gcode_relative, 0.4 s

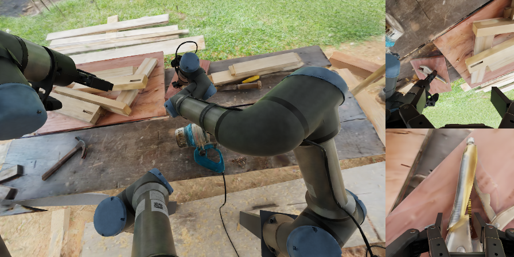R 676 191 57, 36 27 -89, 54 -84 -4, 45. L 379 357 420, 47 -4 -88, 28 95 11, 87. Camera 86 -8 784, 40 14 -91, 13 -99 -9

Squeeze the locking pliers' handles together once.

T1 G91 G1 X-3.4 Y0.0 Z53.2 A-0.6 B1.0 C0.0 S57.2
T2 G91 G1 X0.0 Y0.0 Z0.0 A0.0 B0.0 C0.0 S87.2
